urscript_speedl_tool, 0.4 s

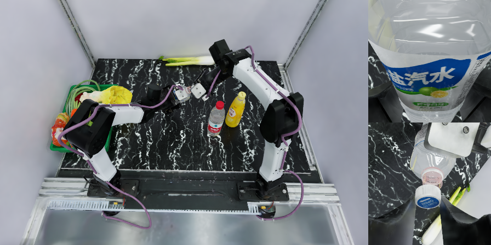R 50 665 580, -68 73 3, -63 -61 48, 29. L -58 781 598, 58 48 66, 44 49 -75, 56. Camera 884, 0 85 52, 100 0 0

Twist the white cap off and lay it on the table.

speedl(in_tool([0.002, 0.001, -0.001, 0.01, 0.01, 0.00]), a=5) # right
rq_move(255) # right
speedl(in_tool([-0.003, -0.002, 0.000, 0.00, 0.00, 0.00]), a=5) # left
rq_move(210) # left
